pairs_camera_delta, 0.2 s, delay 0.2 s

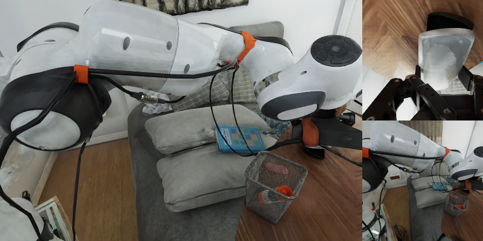R 396 27 618, 44 41 80, -86 -7 51, 62. Camera 404, -7 -85 -52

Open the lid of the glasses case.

position x=-48 y=+6 z=-8 rotation rx=-12.4 ry=+20.8 rz=-4.2 grip=-40
